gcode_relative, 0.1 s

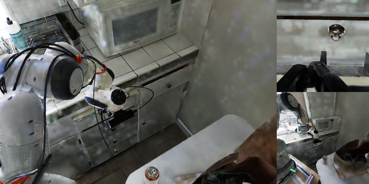R 532 88 -117, 27 40 -87, -81 59 2, 56. Camera -29 -332 880, 58 24 -78, 39 -92 0

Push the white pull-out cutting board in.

G91 G1 X2.0 Y2.1 Z-0.1 A0.0 B0.0 C0.0 S54.9
